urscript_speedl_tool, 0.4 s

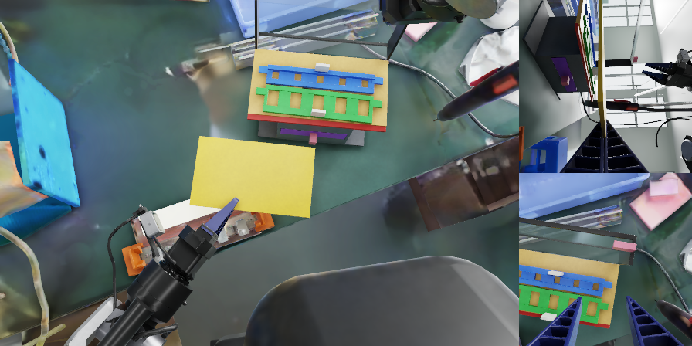R 229 618 401, -4 92 39, 100 1 8, 45. L -46 769 136, 59 0 81, 0 -100 0, 3. Camera 919, 0 97 24, 100 0 0

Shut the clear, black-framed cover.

speedl(in_tool([0.039, 0.024, 0.011, -0.09, -0.10, 0.19]), a=5) # right
rq_move(144) # right
speedl(in_tool([0.000, 0.000, 0.000, 0.00, 0.00, 0.00]), a=5) # left
rq_move(255) # left
